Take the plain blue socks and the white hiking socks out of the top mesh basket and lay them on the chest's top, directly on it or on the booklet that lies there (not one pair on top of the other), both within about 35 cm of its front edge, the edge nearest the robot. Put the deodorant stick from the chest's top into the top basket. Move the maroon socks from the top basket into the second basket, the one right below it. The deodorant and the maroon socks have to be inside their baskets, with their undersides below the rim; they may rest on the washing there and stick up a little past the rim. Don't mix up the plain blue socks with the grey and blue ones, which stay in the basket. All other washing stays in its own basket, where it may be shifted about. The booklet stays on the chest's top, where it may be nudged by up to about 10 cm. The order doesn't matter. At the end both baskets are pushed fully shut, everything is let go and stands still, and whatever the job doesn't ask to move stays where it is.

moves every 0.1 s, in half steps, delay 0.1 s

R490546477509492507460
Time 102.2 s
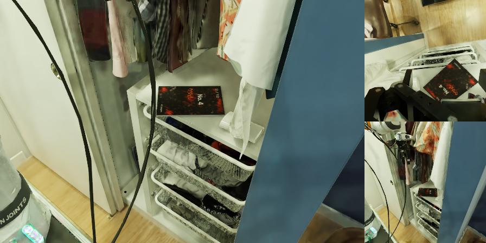C544 R469571413514595473434530569088e403491325

R481590452519484514460
R490624443523486512460
R500620458519490508460
R514618483512494505460
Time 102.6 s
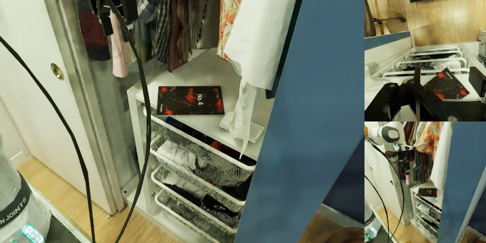C544 R467589404509598485427517566062e399493318

R525620491508496503460
R531620493508494501460
R531620491508494503460
R531620489508496503469
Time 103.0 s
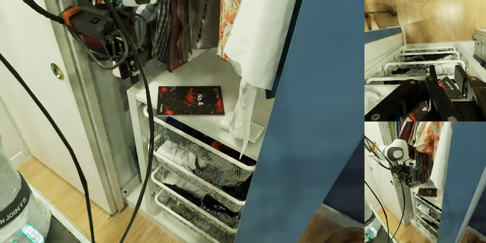C544 R471614401506599491423511563026e406491324

R531620491506496503479
R531620493508496501488
R531620491508496501500
R533620491508496501500
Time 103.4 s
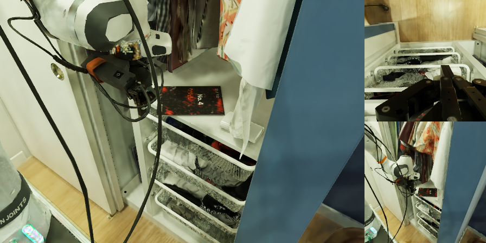C544 R476640399504600496422506562000e423492340

R533620493506496503500
R538618502508494503500
R541616508508494503500
R547614517517498494500
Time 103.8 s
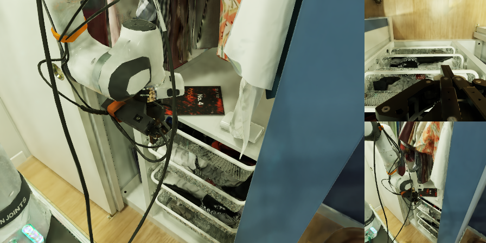C544 R483665398502600501419501559000e446503358

R548614525524498484500
R547612533533498477500
R550610539535500475500
R559606548535500473500
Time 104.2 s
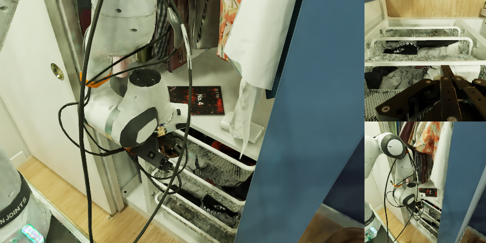C544 R492688403513597519419499558000e466527374

R559604548533500475500
R561600553533500475500
R561600555535500475500
R550582545526500481500
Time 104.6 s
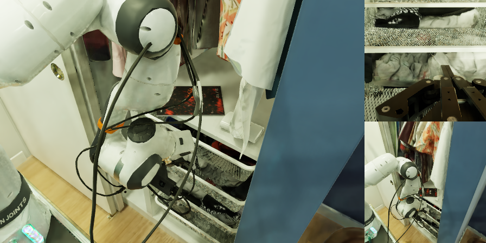C544 R503710413530586542419500558000e477561381

R537566536515500489500
R527538533504500496500
R523530531e508530485
R514530520e508528483
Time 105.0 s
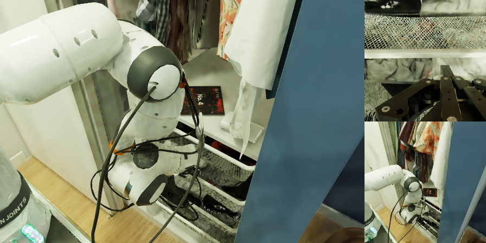C544 R510722420535579550419500558000e479582379

R515526514
R511516507
R507508509
R502504504
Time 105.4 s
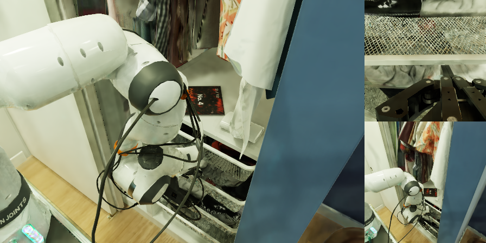C544 R512727423536579550419500558000e480586377

hold
hold
hold
hold
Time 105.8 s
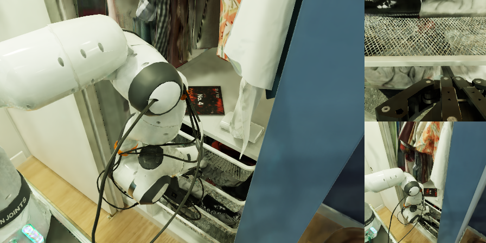C544 R512727423535579550419500558000e480586377

hold
hold
R484504476496500502500
R467508452493500505500
R440506417483500512500
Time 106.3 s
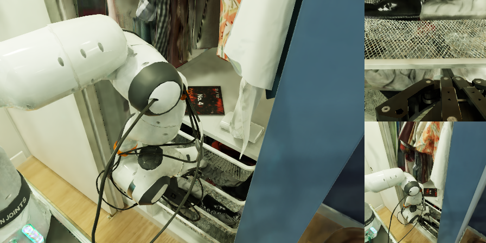C544 R511728421535580549419500558000e480585377

R421510389474500521500
R412510376467500525500
R416510383467498523500
R419508389467498523500
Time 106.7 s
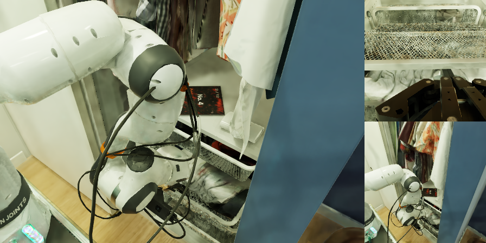C544 R496729401524591534419499558000e481578377

R419504389465500525500
R419502389465500525500
R421502391467500523500
R435500409474500519500
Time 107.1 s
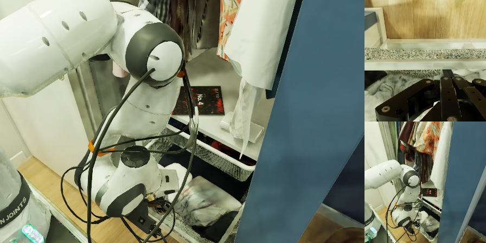C544 R482730381510598515419500558000e480571379

R445500424478500516500
R465498452485500511500
R475498467489498507500
R488498485
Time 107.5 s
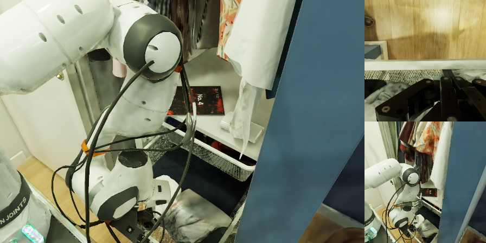C544 R471730366499600499419500559000e479568380

R493498489
R495498493
R495498493
R495498493
R495498493
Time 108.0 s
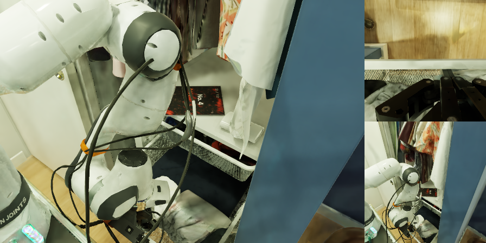C544 R470730365498600497419500558000e479568381

R495498493
R498498498
hold
hold
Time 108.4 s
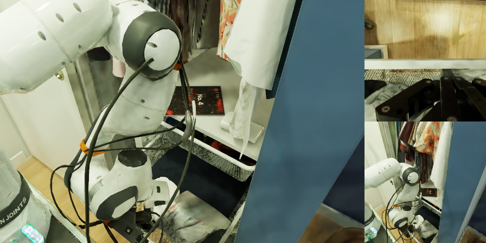C544 R470730364498600497419500558000e479568380

hold
hold
R509450509
R518398518
R536370538513500491500
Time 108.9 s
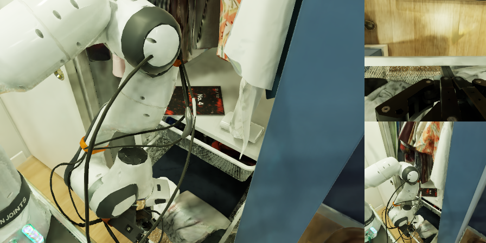C544 R470728364498600497419500558000e479566380

R547384551524500482500
R551410553530500479500
R553410556528500481500
R558400564528500481500
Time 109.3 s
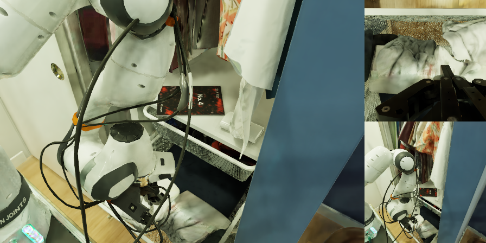C544 R481701375510599513419500558000e477542373

R554400564528500481500
R556410566530500479500
R561418571533500477500
R568432583533500477500
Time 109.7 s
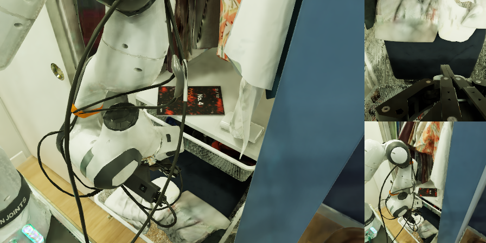C544 R493681389524591534418500558000e475530366

R571446590532500479500
R575468596530500479500
R573482594530500479500
R549506567519502488500e534556501
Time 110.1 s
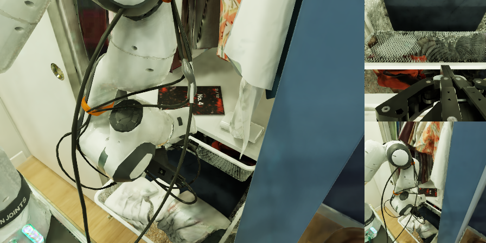C544 R506670404536578551418500558000e476531365

R530522541509502495500e527544493
R520524524504500496500
R517526526504500496500
R513526528
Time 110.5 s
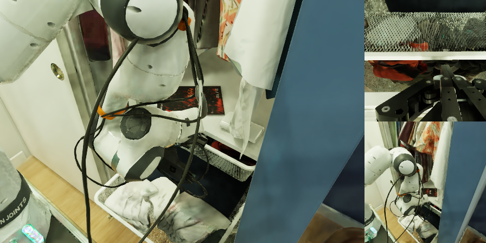C544 R514674414541571557419500558000e482541364

R512518523504500498500e515530495
R511508515e516518486
R507510507
R506504505
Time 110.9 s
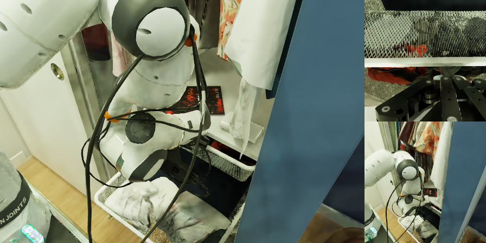C544 R516678417541570559419499558000e484546364

R499502508
R499500506
R501500506
R501500506
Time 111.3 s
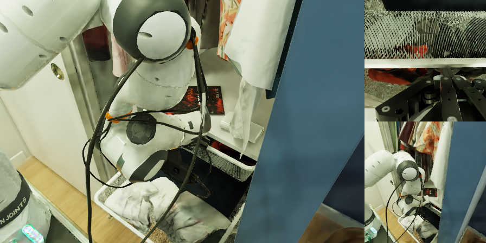C544 R516678417541570559418500558000e484546364

R502500504
hold
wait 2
R483504474494500503500
R463508450485500511500
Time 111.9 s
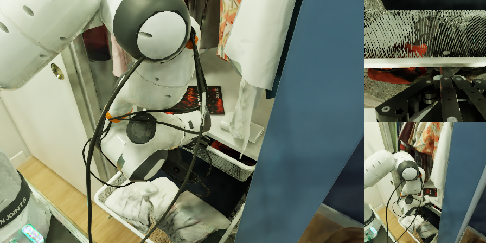C544 R516678418541570559419499558000e484545364

R435510411472500519500
R419514389461500526500
R414514381459500530500
R417514387461500528500e462422478
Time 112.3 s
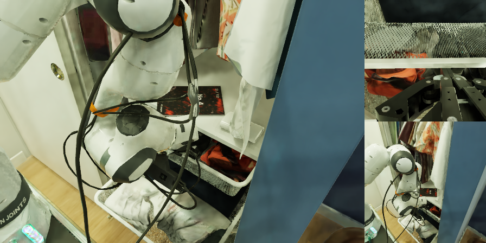C544 R504680401531584544419500558000e479534362

R423508392463500526500
R421506391463500526500
R419504389461498528500
R421504391461498528500
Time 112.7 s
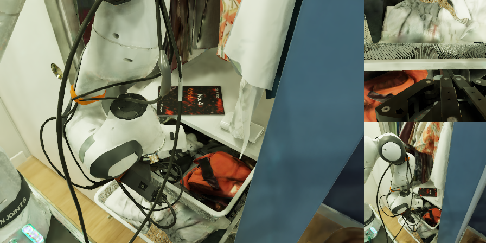C544 R488682378513597519419499558000e471521358

R435502411467500523500
R447500428474500517500
R467500452483500510500
R475500465487500509500
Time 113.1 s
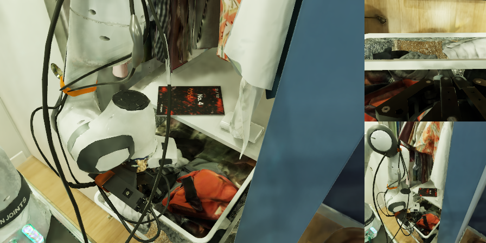C544 R476682362498600498419500559000e464514359

R489500485496498504500
R495498491
R496498496
R496498496
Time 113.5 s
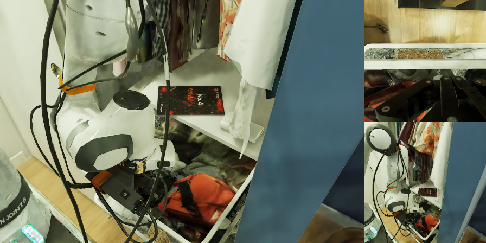C544 R474682359496600495419500558000e463513360

R496500496
R496500496
R496500496
R496498498
R498498500
R500500500
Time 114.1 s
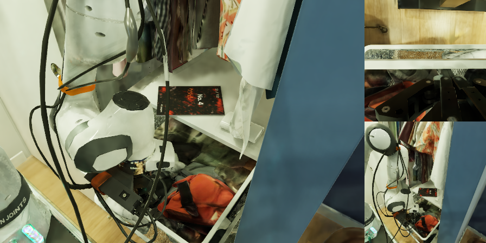C544 R473682358496600495419500558000e462513360

hold
hold
R513460531500506500500
R524420563502512498500
R537430610507522495540
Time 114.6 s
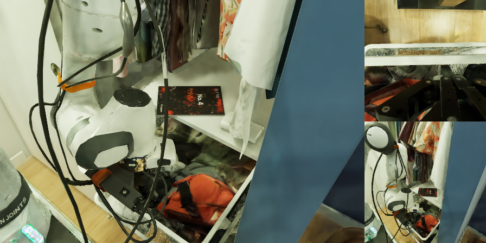C544 R475678362496600495420500560000e460511359

R533478624509530495540
R537532632509532495540
R543534633509532493540
R531534610507522495540
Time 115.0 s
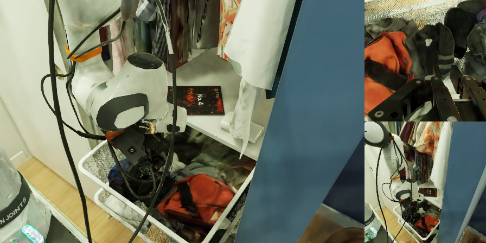C544 R483674387500600501435499576024e453507361

R517544584504514496540
R513542548502510498540
R513526533504506496537
R504506517502504498529
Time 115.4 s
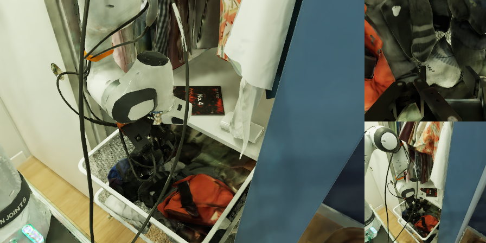C544 R487682401502600503442498582058e457516371

R501500508502502498520
R499500506500500500512
R501500506
R501500506
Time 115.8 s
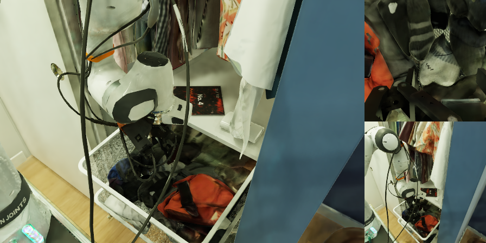C544 R487682402502600504443498582083e457516372

R501498506
hold
hold
hold
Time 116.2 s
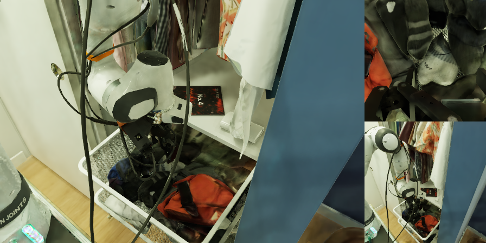C544 R487682403503600504443498582083e457517373

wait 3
R506530505
R511558509500502500500
R515580512502504500500
R513576511
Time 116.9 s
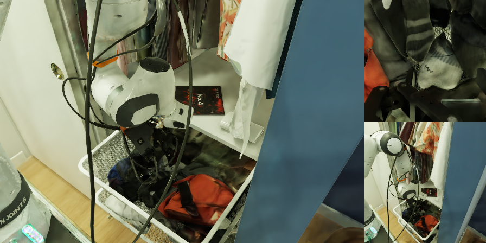C544 R488690404503600504444498583083e460523376

R509566509
R509564509
R507568511
R504544504500500500460
